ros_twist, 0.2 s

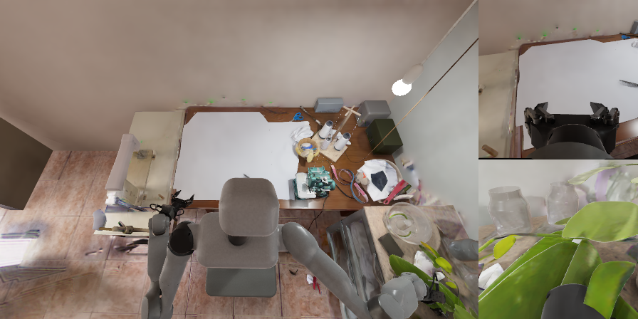R -248 -983 199, -27 -80 -53, -95 31 0, 68. L 298 326 201, 79 -24 -57, -27 -96 2, 89. Camera -121 -28 1427, 47 3 -88, 2 -100 -2

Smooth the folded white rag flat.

right_twist: {linear: {x: -0.023, y: -0.038, z: -0.013}, angular: {x: 0.06, y: 0.00, z: -0.16}}
right_gripper: {position: 0.075}
left_twist: {linear: {x: 0.000, y: 0.000, z: 0.000}, angular: {x: 0.00, y: 0.00, z: 0.00}}
left_gripper: {position: 0.089}
